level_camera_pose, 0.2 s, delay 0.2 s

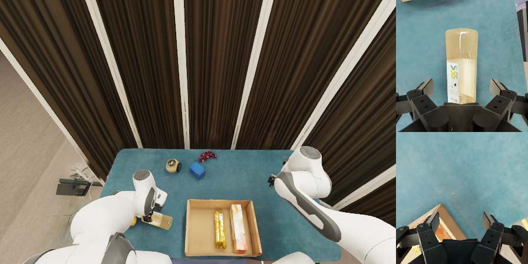R 404 847 391, 0 100 3, 84 1 -55, 66. L -236 1004 336, 1 99 -14, -28 -13 -95, 85. Camera 1120, 0 73 68, 100 0 0
R601712348500600503584501445066 L441751334501599486472487405085

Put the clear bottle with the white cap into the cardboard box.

R602712347500600500585500447066
